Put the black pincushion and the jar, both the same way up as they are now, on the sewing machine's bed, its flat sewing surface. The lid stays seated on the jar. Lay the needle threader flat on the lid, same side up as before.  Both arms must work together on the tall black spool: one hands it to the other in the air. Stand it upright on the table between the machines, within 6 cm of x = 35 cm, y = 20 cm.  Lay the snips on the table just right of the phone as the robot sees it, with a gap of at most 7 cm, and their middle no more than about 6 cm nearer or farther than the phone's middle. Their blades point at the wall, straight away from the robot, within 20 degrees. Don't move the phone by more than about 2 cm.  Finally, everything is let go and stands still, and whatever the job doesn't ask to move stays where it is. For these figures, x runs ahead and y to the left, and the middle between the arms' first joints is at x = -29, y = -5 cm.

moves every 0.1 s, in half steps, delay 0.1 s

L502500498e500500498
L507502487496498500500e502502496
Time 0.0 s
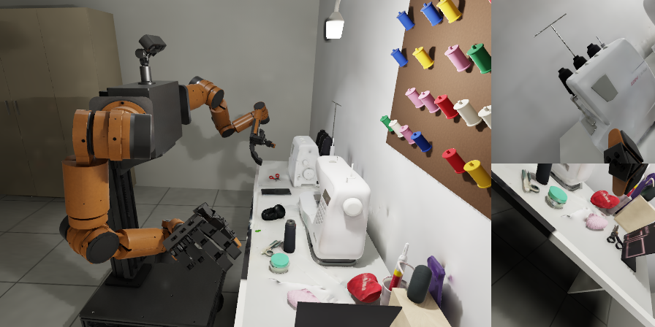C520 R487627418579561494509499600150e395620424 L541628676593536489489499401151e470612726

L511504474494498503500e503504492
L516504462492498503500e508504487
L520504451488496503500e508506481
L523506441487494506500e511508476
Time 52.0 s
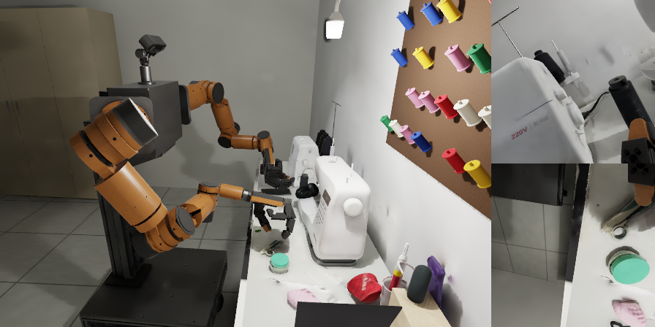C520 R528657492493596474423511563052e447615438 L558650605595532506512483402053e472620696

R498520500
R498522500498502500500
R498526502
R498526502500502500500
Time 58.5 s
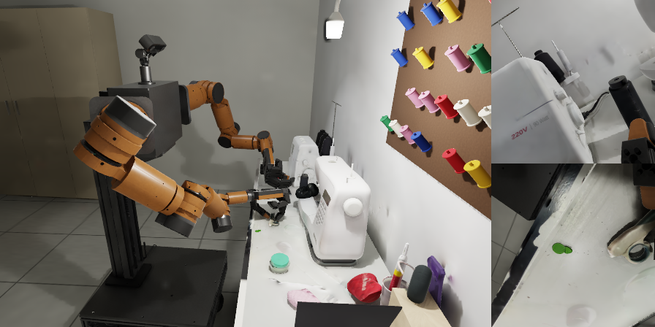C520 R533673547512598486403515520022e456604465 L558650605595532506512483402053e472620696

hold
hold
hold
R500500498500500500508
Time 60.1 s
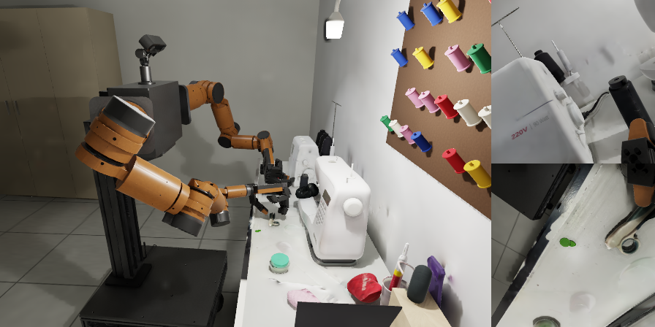C520 R532665547512598486403515520058e463601460 L558650605595532506512483402053e472620696

R491476491502500500506
R495484495
R500494496
hold
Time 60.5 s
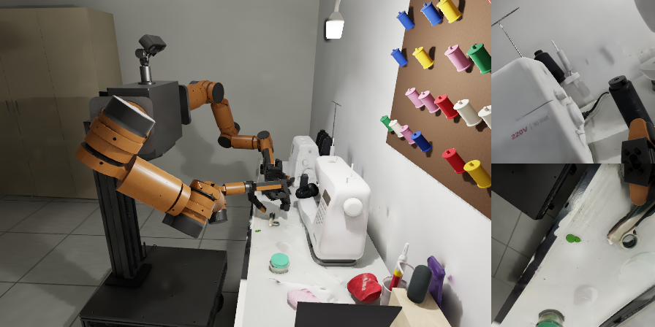C520 R530661545512598487403515520071e465600457 L558650605595532506512483402053e472620696

hold
hold
R497498488500506500519
R495496476502510498519
R493498475502510498506
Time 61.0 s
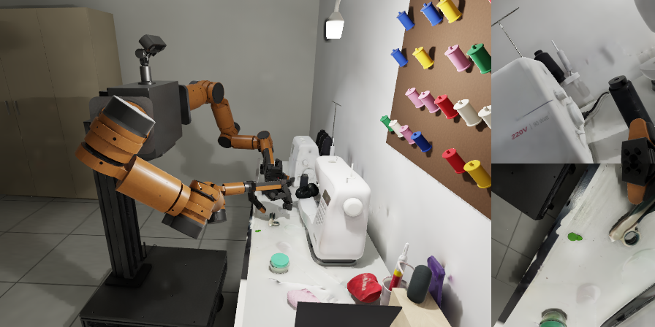C520 R530661543513598486404515523087e464601457 L558650605595532506512483402053e472620696

R493498475502508498500
R493498475502508498531
R495500472502510498531
R493500475502510498510
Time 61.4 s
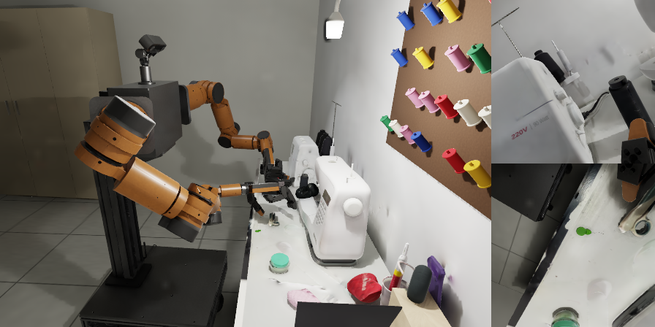C520 R529660538514598487406517530116e463603455 L558650605595532506512483402053e472620696

R493500475502510498500
R493500475504508498500
R493500473504508498500
R496502482500506498500
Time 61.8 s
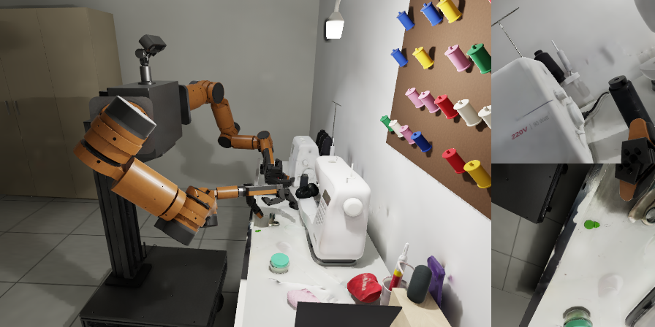C520 R527660532515598488409518537121e461605453 L558650605595532506512483402053e472620696

R496504486500506498500
R496504482502508500500
R494506481502508500500
R494504483502506498500
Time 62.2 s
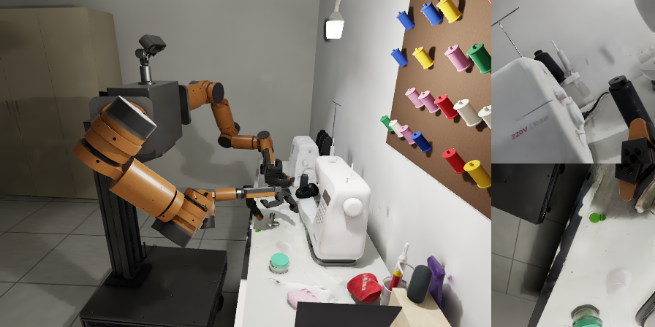C520 R527661528515598488411519542121e459606453 L558650605595532506512483402053e472620696

R496504484502504498500
R496504484500504498500
R496504486500506500500
R497504488
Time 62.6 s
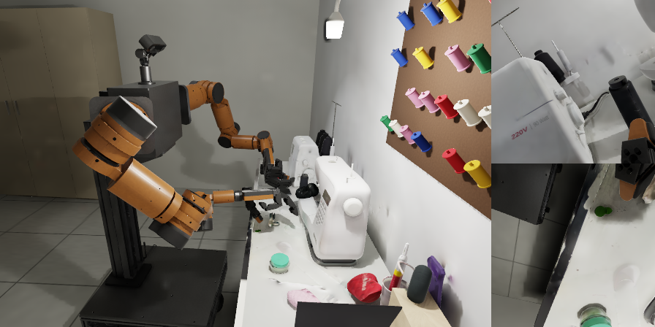C520 R526661525516598488413520546121e458607452 L558650605595532506512483402053e472620696

R497502490502504498500
R499502490e502496504
R497502494e506494503
R499500494500502500500
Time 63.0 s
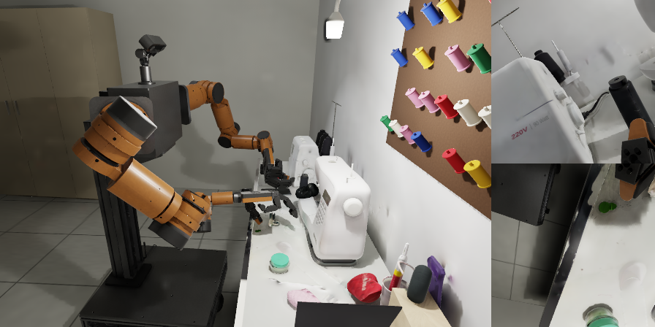C520 R525662523517598489415520548121e457607452 L558650605595532506512483402053e472620696

R499502492
R499502494500504500500
R499502494
R498502496
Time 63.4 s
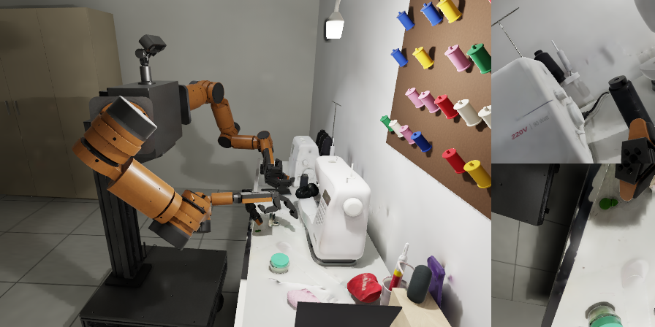C520 R525662521516598488416520550121e457607452 L558650605595532506512483402053e472620696

R499502494500502498500
R499502494
R498502496
R498502496502502500500
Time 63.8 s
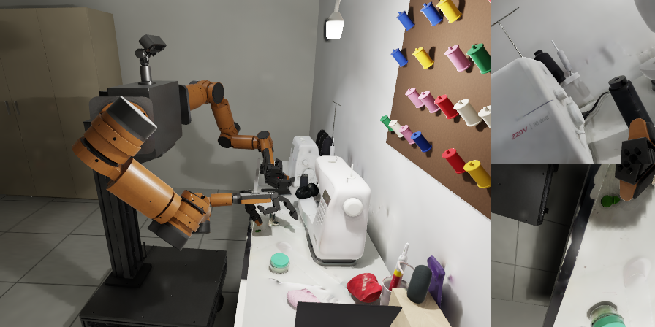C520 R525663520517598488416521551121e457608453 L558650605595532506512483402053e472620696

R498502496
R500502496
R500502496
R499502494500502500500
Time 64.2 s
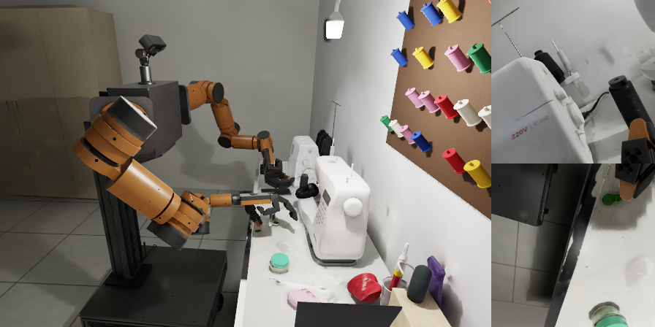C520 R525663519517598489417521552121e456608452 L558650605595532506512483402053e472620696

R499500494
R498500496500502500500
hold
hold
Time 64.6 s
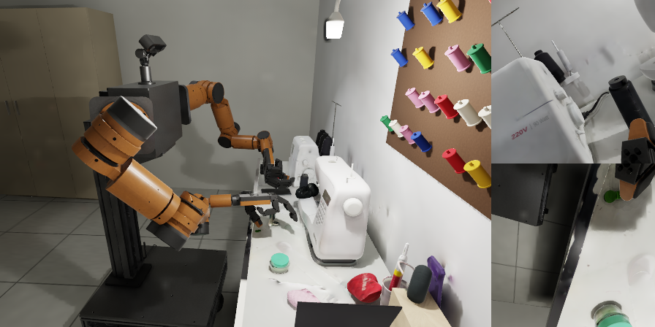C520 R524663518517598488418521553121e456608452 L558650605595532506512483402053e472620696

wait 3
R500504498
R498508498
R498508498
R498506498
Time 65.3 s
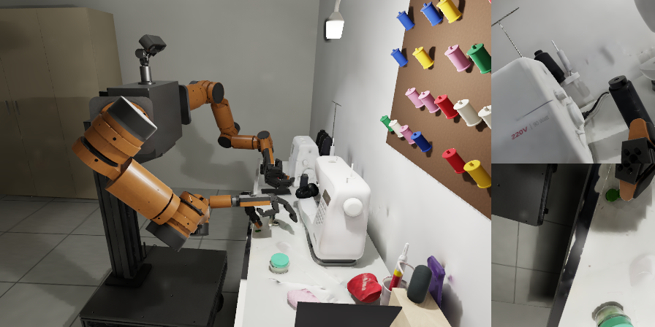C520 R524664518517598488418521553121e456609452 L558650605595532506512483402053e472620696

R498506498
R498506500
R498506500
R498504498
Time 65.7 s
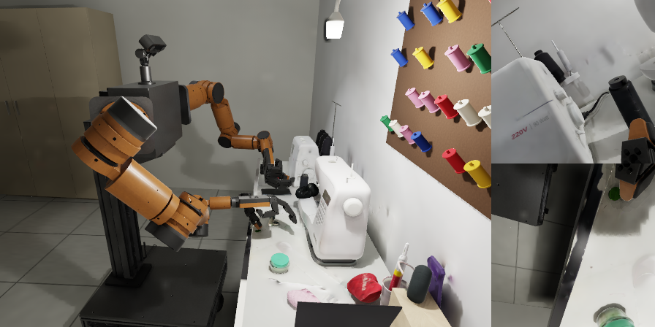C520 R524666518517598488418521553121e455609452 L558650605595532506512483402053e472620696

R498504498
hold
R500504500
R498504500
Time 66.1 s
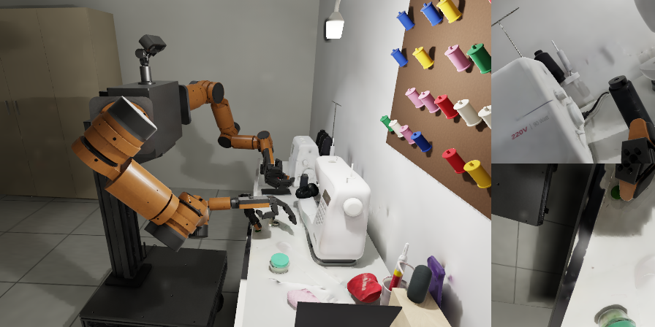C520 R523666518517598488418521553121e455609452 L558650605595532506512483402053e472620696

R498504500
R500504500
R500504500
R498504500
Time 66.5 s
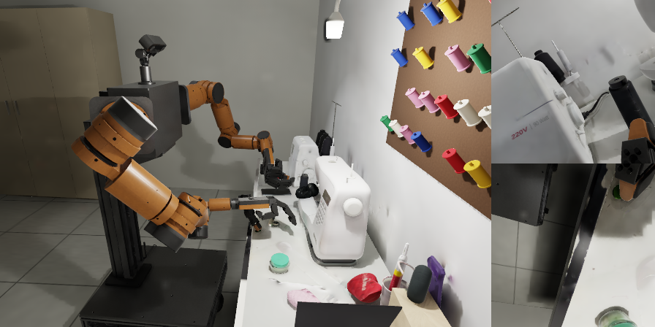C520 R523667518517598488418521553121e454610453 L558650605595532506512483402053e472620696

R498506500
R500504500
Re507494507
Re507494507
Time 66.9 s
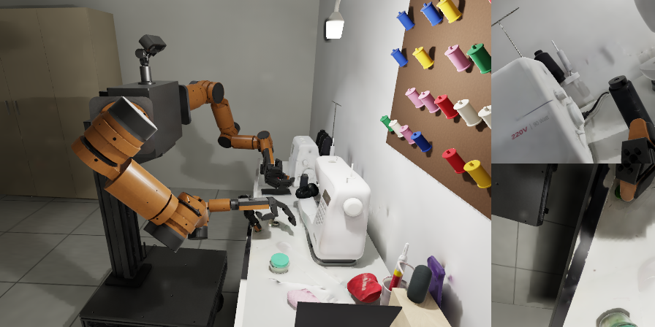C520 R523668518517598489418520553121e454610453 L558650605595532506512483402053e472620696

hold
hold
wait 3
R505500489500502498500
R510500479500504498500
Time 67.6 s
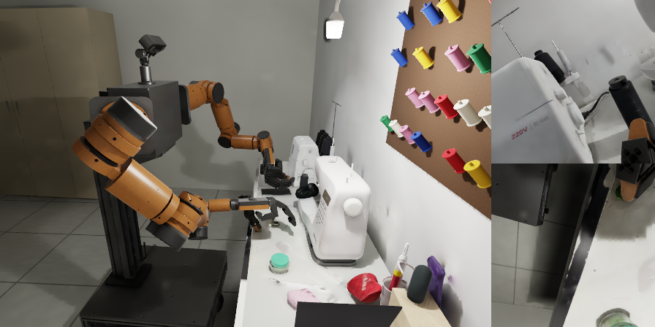C520 R523668517517598488418521553121e455609453 L558650605595532506512483402053e472620696

R508502481
R504500479498506498500
R503500473498508498500
R503500473498506498500
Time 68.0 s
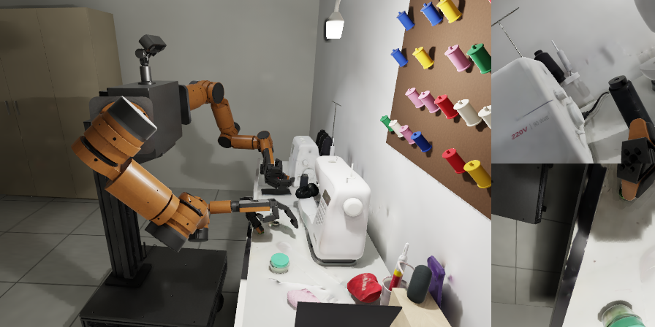C520 R525668513518597487420522556121e455609452 L558650605595532506512483402053e472620696

R503500471498506498500
R503500473498506498500
R503500471498506498500
R502500484
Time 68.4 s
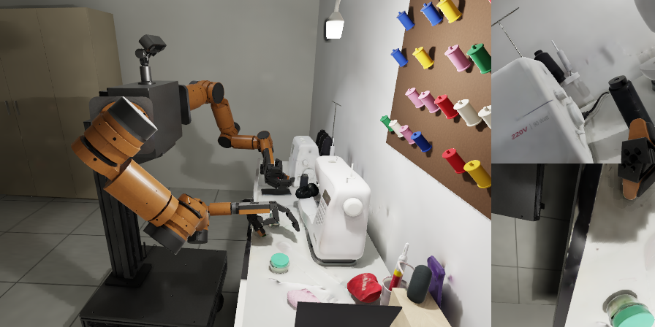C520 R525668507519597485423524559121e454610450 L558650605595532506512483402053e472620696

R498500482500506498500
R495500474500508498500
R495500474498508500500
R497500472498508498500
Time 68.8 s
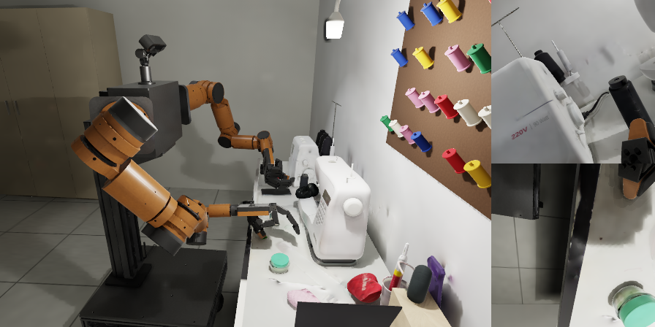C520 R525667502519597483427526563121e454611449 L558650605595532506512483402053e472620696

R495500474500508498500
R495500472498508500500
R497500472498508500500
R498500480500506498500
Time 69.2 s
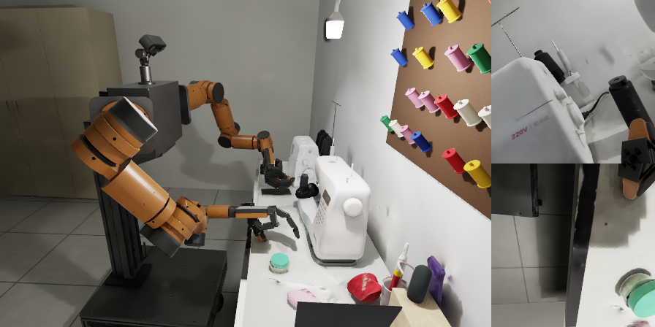C520 R524667496519596481431527567121e453611448 L558650605595532506512483402053e472620696

R496502480500506498500
R495500474498508498500
R495500472498508500500
R495500474498508500500
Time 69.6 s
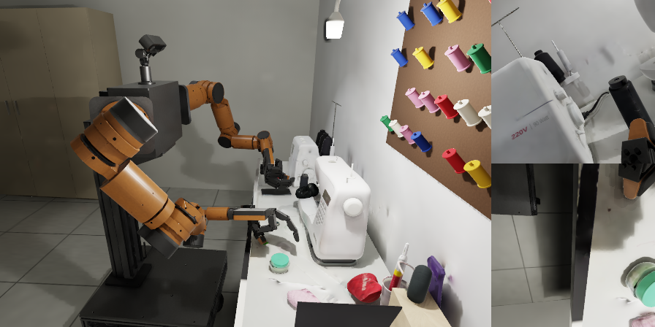C520 R523667491519596479435528570121e452612447 L558650605595532506512483402053e472620696

R497500472498508498500
R495500472500508498500
R495500472500508500500
R498500480498506500500
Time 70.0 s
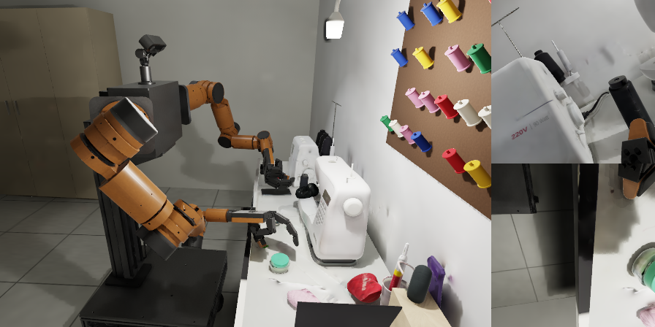C520 R522667485519596477440530574121e451613445 L558650605595532506512483402053e472620696

R498500480498506498500
R495500474500508498500
R493502473500510500500
R493502475498508500500
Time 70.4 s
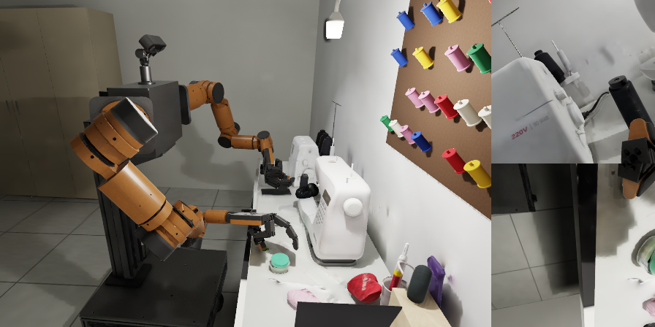C520 R521667480518595475444531577121e450613444 L558650605595532506512483402053e472620696

R495500474498508500500
R495500472500508500500
R495500472500508500500
R496500480498506500500
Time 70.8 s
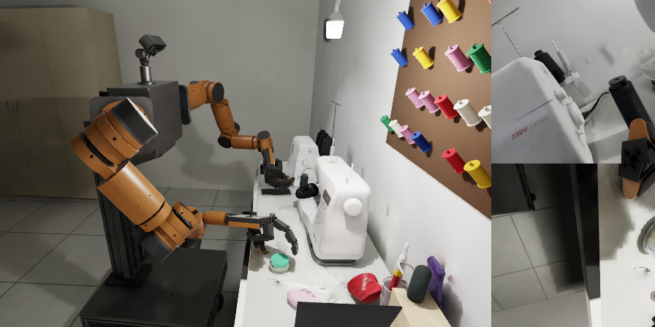C520 R520667474517595474449531580121e450614443 L558650605595532506512483402053e472620696

R496500480498508500500
R495500474500510500500
R495500472500508500500
R493500473500508500500
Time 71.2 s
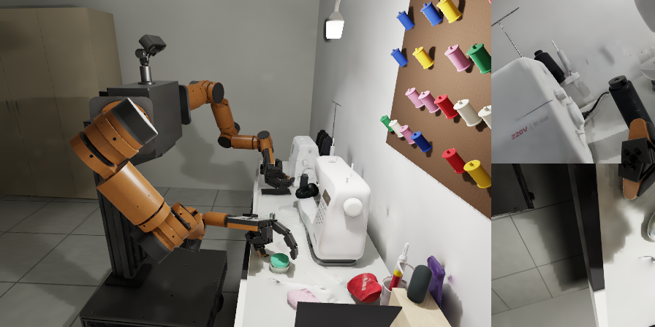C520 R519667469515595472454532583121e449614443 L558650605595532506512483402053e472620696

R493500473500510500500
R495500474500510500500
R495500474498508498500
R496500480498506500500e485508494
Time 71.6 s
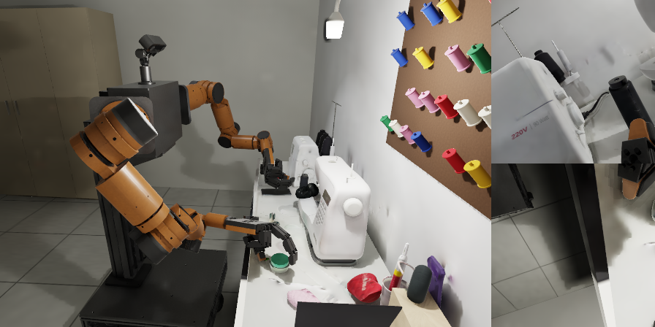C520 R518667464513595471460532586121e448614441 L558650605595532506512483402053e472620696

R496502480500508500500e485508494
R493502475500510500500
R493500473498510500500
R495500472500510500500
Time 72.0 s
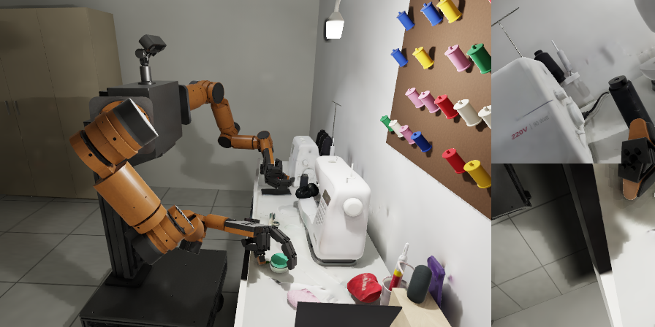C520 R517667459512594469466533588121e446615440 L558650605595532506512483402053e472620696

R495500474500510500500
R495500472498510500500
R496500480498508500500
R495500478500508500500e486506500
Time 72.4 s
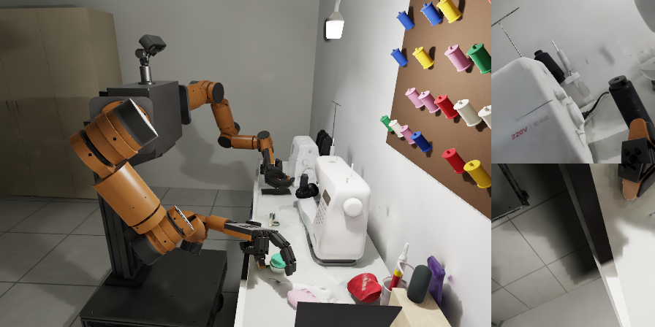C520 R516667453509594468472534590121e446616440 L558650605595532506512483402053e472620696

R495500474500510500500e484508498
R495502472500510500500
R497500474500510500500
R497500472500510500500
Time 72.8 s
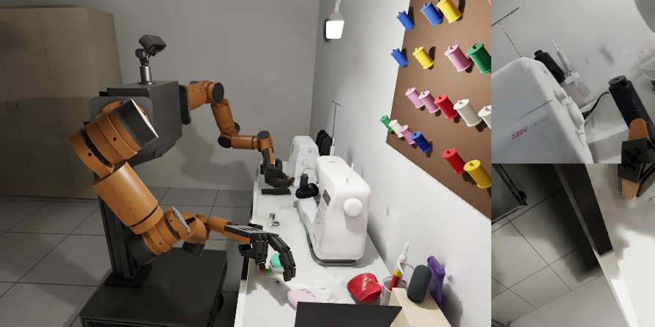C520 R515667447507594467479534592121e444617439 L558650605595532506512483402053e472620696

R497500474500510500500
R497500478498508500500
R498500482500506500500
R498500482500506500500
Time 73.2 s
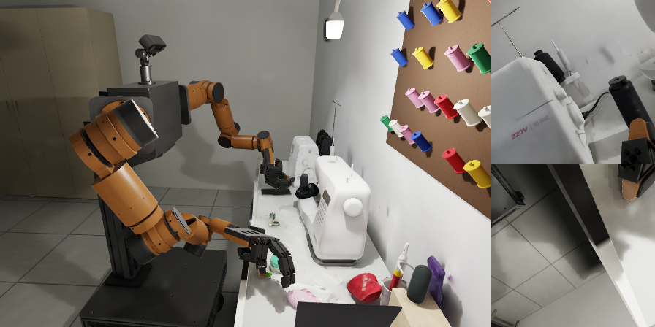C520 R514667442505594466485534593121e444617439 L558650605595532506512483402053e472620696

R498500482500506500500e488504499
R500500486e488506499
R498502486500504500500
R499500488500506500500
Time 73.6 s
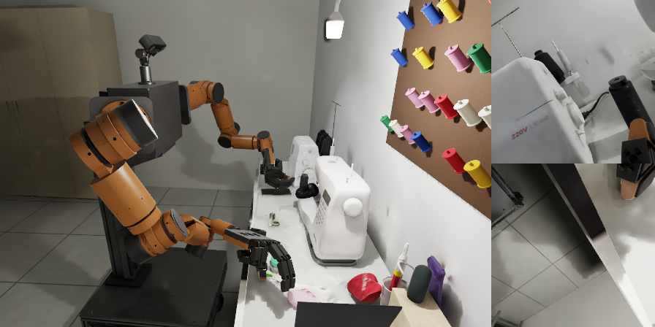C520 R514667439504594466488534593121e442617438 L558650605595532506512483402053e472620696

R499500492
hold
hold
R501490508502500500481
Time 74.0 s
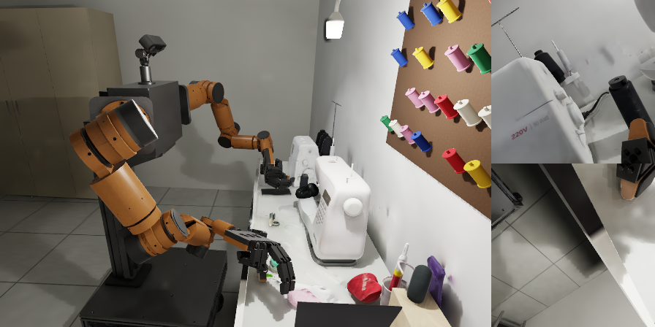C520 R514667437503594466490534594121e443617438 L558650605595532506512483402053e472620696

R502480514502500500481
R503486510502500500467
R501496506502500500468
R500498504e488506503
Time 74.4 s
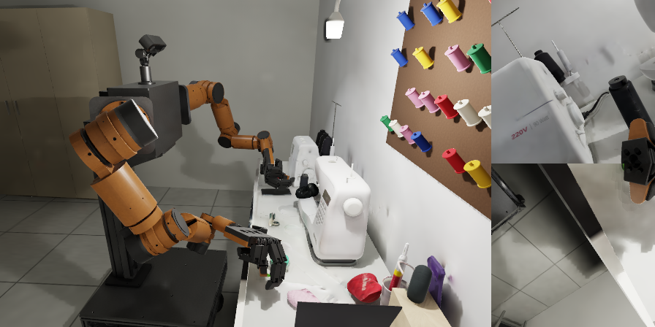C520 R514664439503594467490533594070e443617438 L558650605595532506512483402053e472620696

R500498504e486506504
R498502504
R501500506
R501500506502500500500
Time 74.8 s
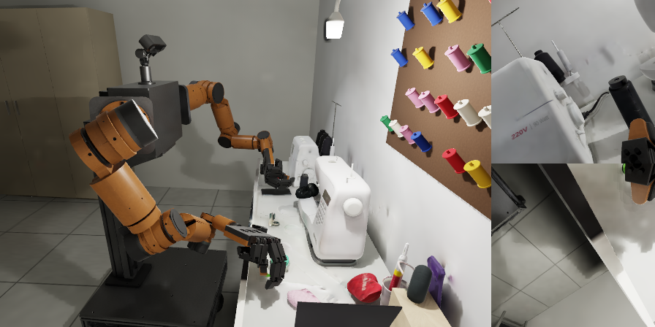C520 R514664440503595467490533594071e442617439 L558650605595532506512483402053e472620696

R500500504
R500498504
R501498506502500500500
R500500504
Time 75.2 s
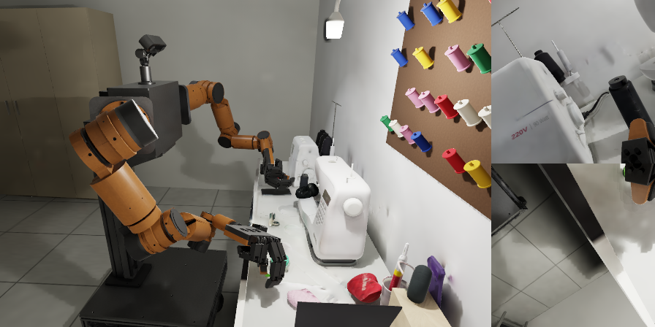C520 R514664441503595468490532594071e442617439 L558650605595532506512483402053e472620696

hold
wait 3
L498504498500496502500e498500500
L492510497500488504500e493502507
L481514492499480508500e486502516
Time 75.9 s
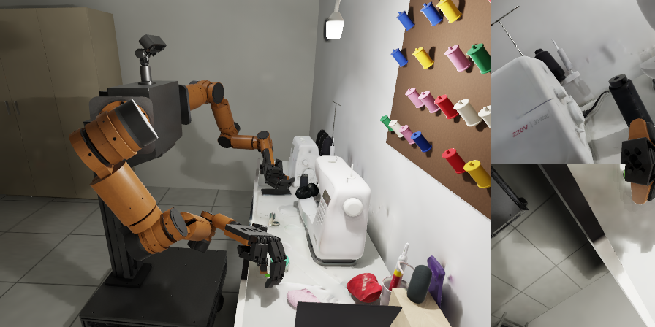C520 R514664441503595469490531595071e442617439 L558651605594533509516484403053e472620696

L468512488495476513500e482500520
L456506483490472513500e479500525
L445498478484472514500e475500527
L436490473480476515500e477498527
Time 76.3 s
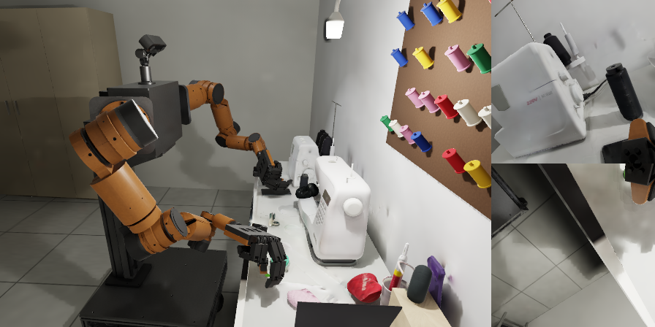C520 R514664441503595469490531595071e442617439 L550652602586544526537480409052e468620701

L438484473478480515500e481498524
L447484478479486513500e484498518
L468490488487492506500e491498511
L487496495e497500504
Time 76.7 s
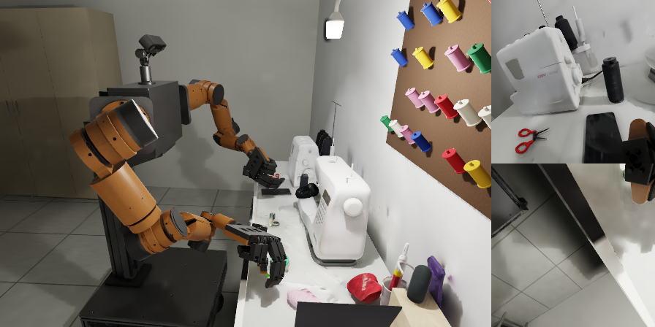C520 R514664441503595469490531595071e442617439 L539649597577556530552471419052e464620705

hold
hold
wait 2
L501500494498500502500e503500496
L504500479493494507500e506502483
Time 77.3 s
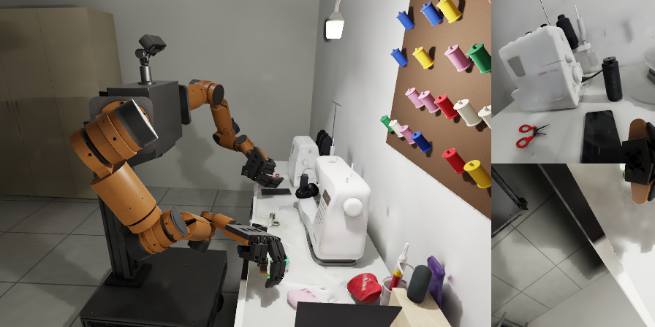C520 R514664441503595469490531595071e442617439 L538649597577557529553470420052e464620705

L505502461484488514500e508504469
L507504443478486521500e511504456
L506508429475482525500e513504444
L502512419471478528500e516502436
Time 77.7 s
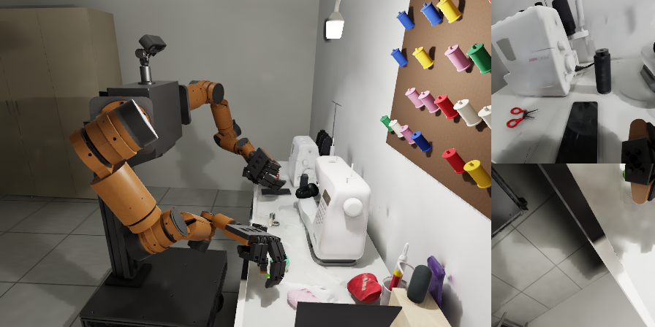C520 R514664441503595469490531595071e442617439 L539650587566570528564468430053e466620698

L496518414474476531500e519498427
L489522411478474535500e520492419
L487522411482474530500e520488417
L482526418487474526500e527478420
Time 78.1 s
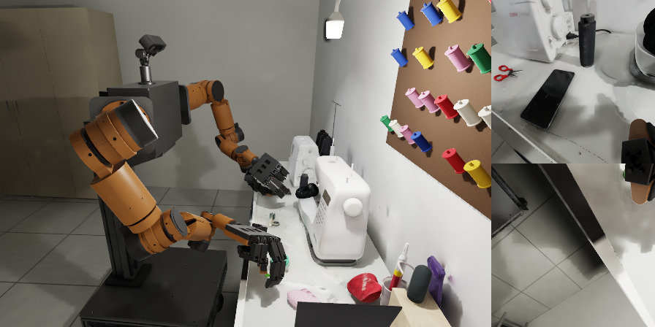C520 R514664441503595469490531595071e442617439 L538655569541588523583475450053e468620682

L483530426491472523500e541466421
L481536430495468525500e556454415
L485534439499466522500e574442415
L494528452502462516500e589432421
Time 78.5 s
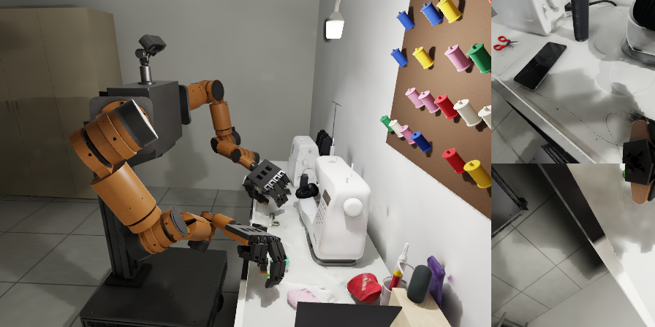C520 R514664441503595469490531595071e442617439 L533659556525594522591485462053e462619666

L506518467503460510500e600424426
L506508479503466506500e621422447
L499502488502480502500e658428487
L497502494502492500500e693442527
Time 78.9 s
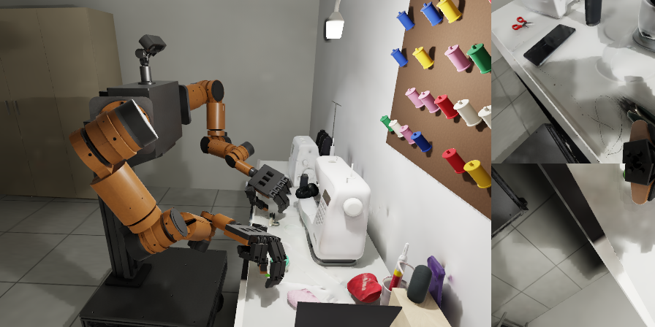C520 R514664441503595469490531595071e442617439 L533662551515595528598490481053e451615649

Le704448542
Le707448544
Le707448544
Le707448544
Le707448544
L500512500500500500500
L500524500
L500528500
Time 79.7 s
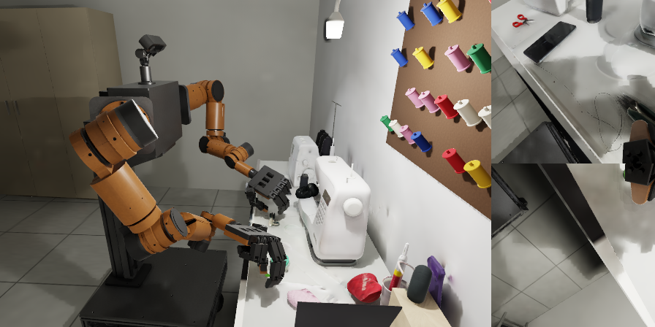C520 R514664441503595469490531595071e442617439 L533664550514595528598491482053e450614647

L500520500
L500514500
L500518500500500500500
L500516500
